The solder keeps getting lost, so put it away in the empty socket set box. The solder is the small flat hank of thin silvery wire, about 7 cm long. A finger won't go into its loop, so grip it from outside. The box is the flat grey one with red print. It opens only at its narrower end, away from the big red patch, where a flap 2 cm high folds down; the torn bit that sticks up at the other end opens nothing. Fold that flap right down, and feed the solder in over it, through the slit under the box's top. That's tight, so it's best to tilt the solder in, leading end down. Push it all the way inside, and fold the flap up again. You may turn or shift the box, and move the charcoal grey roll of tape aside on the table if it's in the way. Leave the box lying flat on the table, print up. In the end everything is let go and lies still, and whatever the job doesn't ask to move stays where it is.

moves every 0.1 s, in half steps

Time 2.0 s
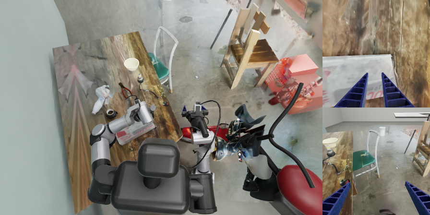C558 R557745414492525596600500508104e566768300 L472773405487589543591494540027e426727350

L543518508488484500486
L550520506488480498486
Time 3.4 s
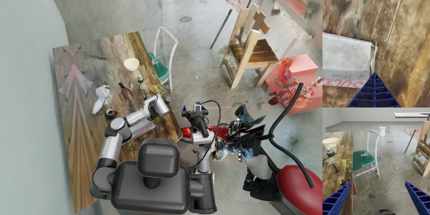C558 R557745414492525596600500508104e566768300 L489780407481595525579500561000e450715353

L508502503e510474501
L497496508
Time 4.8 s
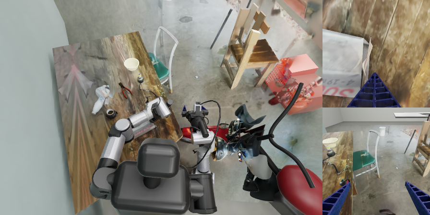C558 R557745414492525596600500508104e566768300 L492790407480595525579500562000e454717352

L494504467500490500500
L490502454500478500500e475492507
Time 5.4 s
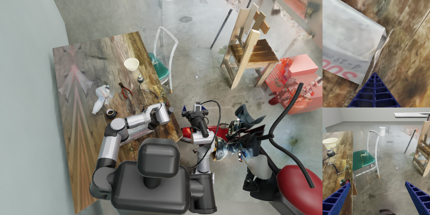C558 R557745414492525596600500508104e566768300 L489790393474595520560500580000e447717353

L482502449498476500500
L480502449500474500500e477482505
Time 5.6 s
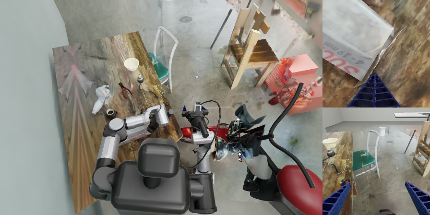C558 R557745414492525596600500508104e566768300 L487790387473595516552500586000e445717353

L480502451498474502500e477474505
L477498457500478502500
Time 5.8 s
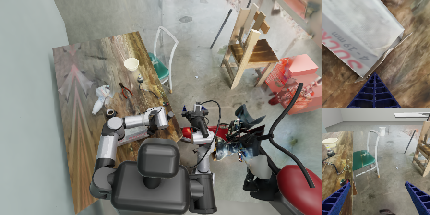C558 R557745414492525596600500508104e566768300 L485790383471595514543500590000e443715354

L475500457500476502500
L474502452500476502500
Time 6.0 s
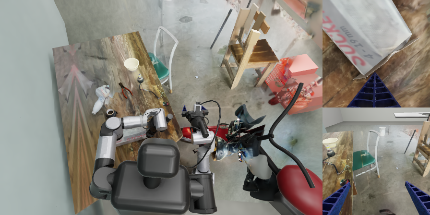C558 R557745414492525596600500508104e566768300 L482790378470595511534500594000e440715354

L474500454500476500500e471476502
L472500454498474500500e471468504
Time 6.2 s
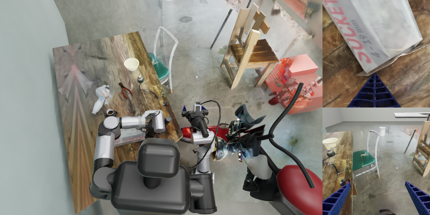C558 R557745414492525596600500508104e566768300 L480790373469595507524500597000e438713354

L485478492502474502500
L506458519500472502500
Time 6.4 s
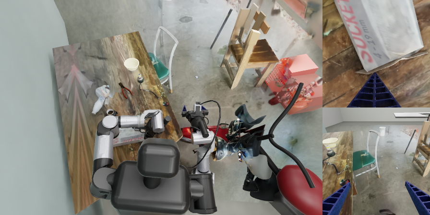C558 R557745414492525596600500508104e566768300 L479787372467594504515501599000e437711354

L503454525502474502500
L492462517502478502500e506454501
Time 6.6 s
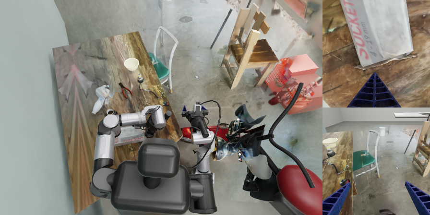C558 R557745414492525596600500508104e566768300 L479783374467594501505501600000e439707355

L482466514500480500500e496448499
L473462521502480502500
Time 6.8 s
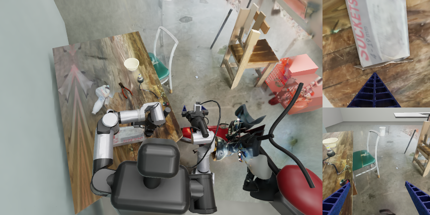C558 R557745414492525596600500508104e566768300 L477779376466594499498501600000e438703355

L483480510502488502500
L496494503
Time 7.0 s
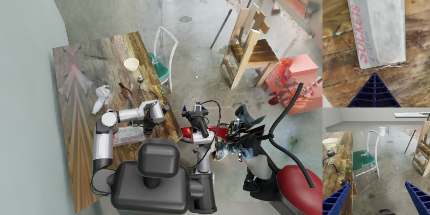C558 R557745414492525596600500508104e566768300 L475778377466594498494500600000e438701354

hold
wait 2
L495510520500494500500
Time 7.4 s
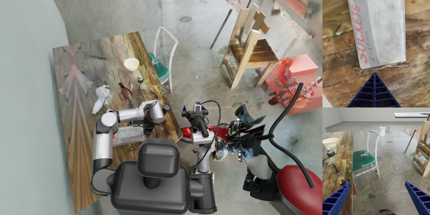C558 R557745414492525596600500508104e566768300 L475778377466594498494500600000e438702355

L489520537500488500500
L484526542500484500500
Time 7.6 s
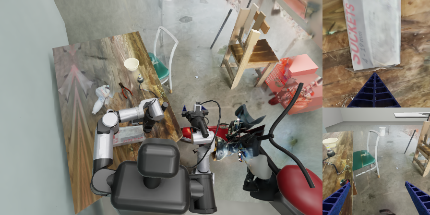C558 R557745414492525596600500508104e566768300 L474780382466594496489500599000e439702355

L484526542498482500500e522500499
L486528543498482500500e528500500
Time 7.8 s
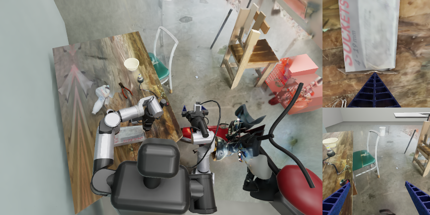C558 R557745414492525596600500508104e566768300 L472783386467594493483501599000e441703355

L484522544502486502500
L491514525500490500500
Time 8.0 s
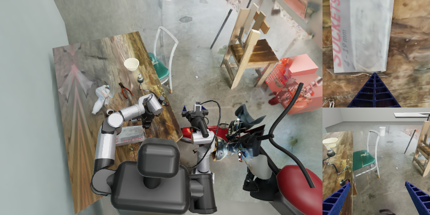C558 R557745414492525596600500508104e566768300 L471784390467594492478500598000e444704354

L499518508
L504526501
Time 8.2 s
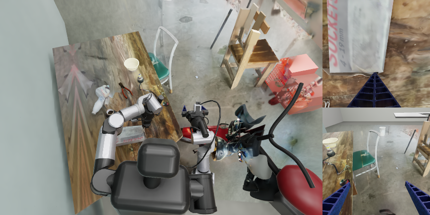C558 R557745414492525596600500508104e566768300 L471786391468594492477500597000e444705354

L504520497
L508510499
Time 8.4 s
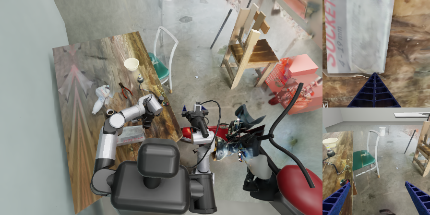C558 R557745414492525596600500508104e566768300 L472787391468594492477501597000e446705354

L514508500e525494497
L518510500e527494497
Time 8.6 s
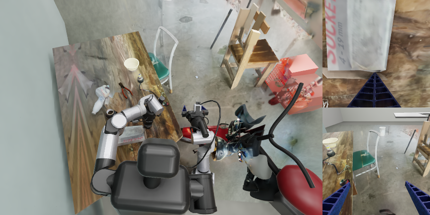C558 R557745414492525596600500508104e566768300 L473788391468594491477501597000e447705354

L508504503
L508506501
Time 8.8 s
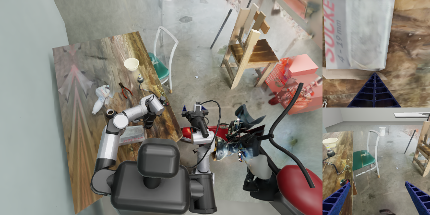C558 R557745414492525596600500508104e566768300 L474788391467594492477501597000e449705354

L510508501
L510510499
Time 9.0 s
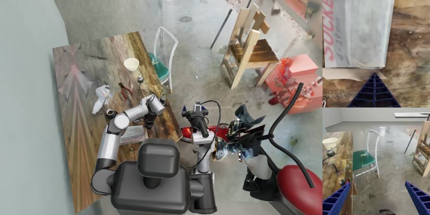C558 R557745414492525596600500508104e566768300 L475789391467594492477501597000e450706354

L508510499
L506510499
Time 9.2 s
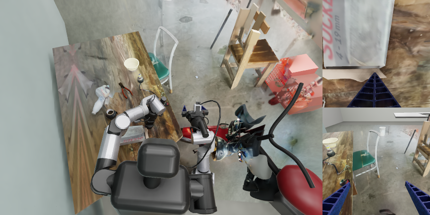C558 R557745414492525596600500508104e566768300 L476790391468594492477501597000e451706354

L504506499
L502504498
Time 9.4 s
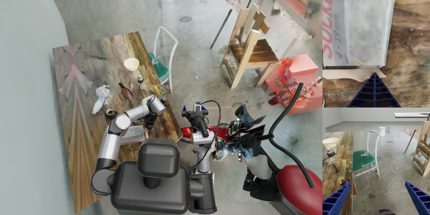C558 R557745414492525596600500508104e566768300 L476790391467594492477501597000e452706353

L502504498
L502504498
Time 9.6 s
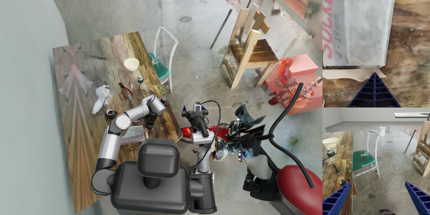C558 R557745414492525596600500508104e566768300 L476790391467594492477501597000e452706353

L502504496
L502504498
L500504498
hold
L509480491500508500514
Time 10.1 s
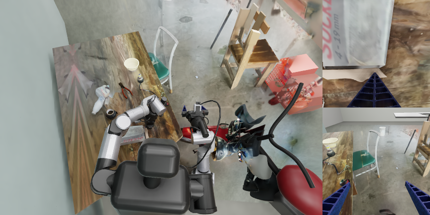C558 R557745414492525596600500508104e566768300 L476790391467594492478500598002e452706353

L516458484500514500509
L530460474500526498522
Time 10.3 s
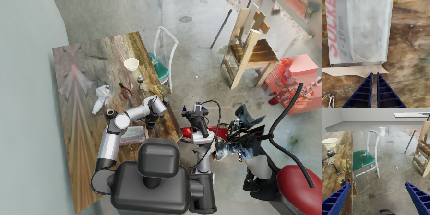C558 R557745414492525596600500508104e566768300 L478786389467594494485501599013e451703354

L537476466500534498516
L544486459500538500527
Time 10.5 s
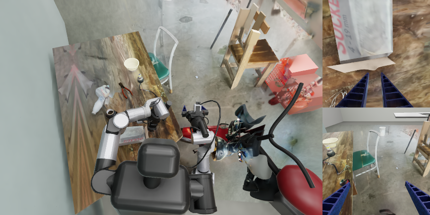C558 R557745414492525596600500508104e566768300 L483785384467594498498501600029e450701354

L543486461502538498519
L545488461502540498524
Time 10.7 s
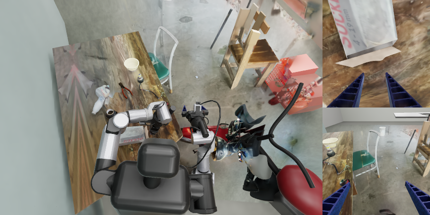C558 R557745414492525596600500508104e566768300 L487784380468595503512501599046e451700353

L543490461500540498516
L545492461500538498508
